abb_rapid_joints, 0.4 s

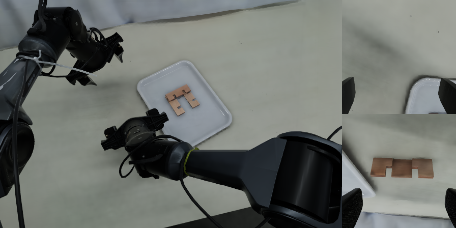R joints 58 128 -82 -61 29 -89, 341 88 61, 63 17 -76, -31 95 -4, 86. L joints -14 132 -112 -7 62 -49, 491 145 106, 19 -16 -97, 54 -80 24, 85. Camera 78 21 653, 42 -6 -90, -13 -99 0
T_ROB_R: MoveAbsJ [58.3,128.0,-81.9,-61.1,29.3,-88.8], vmax, fine, tool0;
T_ROB_R: g_MoveTo 85.7;
T_ROB_L: MoveAbsJ [-13.9,132.0,-112.0,-6.8,61.8,-48.7], vmax, fine, tool0;
T_ROB_L: g_MoveTo 85.0;

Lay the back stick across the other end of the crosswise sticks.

T_ROB_R: MoveAbsJ [56.8,132.7,-82.5,-69.0,25.7,-80.3], vmax, fine, tool0;
T_ROB_R: g_MoveTo 85.4;
T_ROB_L: g_MoveTo 85.6;
